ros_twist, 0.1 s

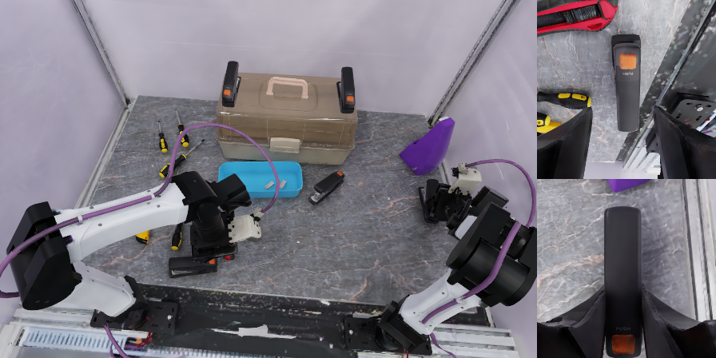R 365 -482 53, 86 0 -52, -2 -100 -3, 29. L 147 145 114, -2 -8 -100, -97 -23 4, 53. Camera -127 -19 854, 55 3 -83, 7 -100 1

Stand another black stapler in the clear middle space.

right_twist: {linear: {x: 0.004, y: -0.002, z: -0.034}, angular: {x: 0.00, y: 0.00, z: 0.00}}
right_gripper: {position: 0.000}
left_twist: {linear: {x: -0.007, y: 0.008, z: -0.005}, angular: {x: 0.00, y: 0.00, z: 0.00}}
left_gripper: {position: 0.054}
